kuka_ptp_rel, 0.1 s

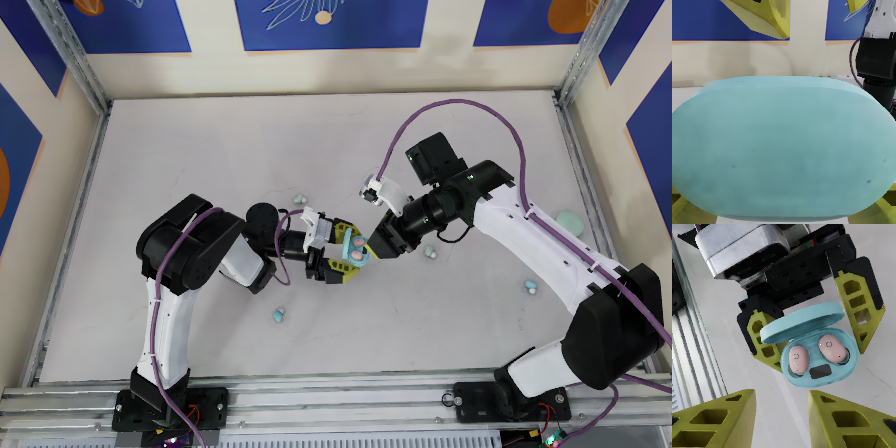R joints 30 83 70 -53 -35 -18, 237 -64 186, 0 66 -75, 82 -43 -37, 26. L joints -31 123 42 83 69 -1, 253 -37 107, -19 -98 0, -98 19 2, 57. Camera -179 -1 959, 51 0 -86, -2 -100 -2

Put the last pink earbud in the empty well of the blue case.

R: PTP_REL {A1 0.02, A2 -0.75, A3 -1.25, A4 1.93, A5 -0.01, A6 -3.20}
R: GRIP(25.4)
L: GRIP(47.0)
